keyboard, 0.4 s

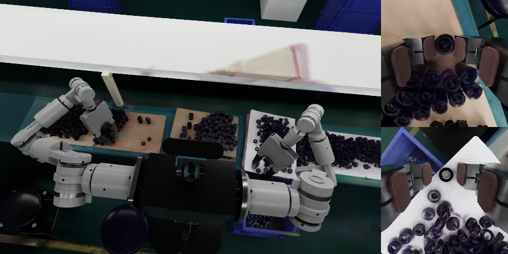R 414 1219 390, -17 98 -12, -56 1 83, 53. L -459 1280 599, 13 97 -19, -53 -9 -84, 33. Camera 1309, 2 88 48, 100 -2 0

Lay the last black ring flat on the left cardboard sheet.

R> w1 x1 L> r10 x2
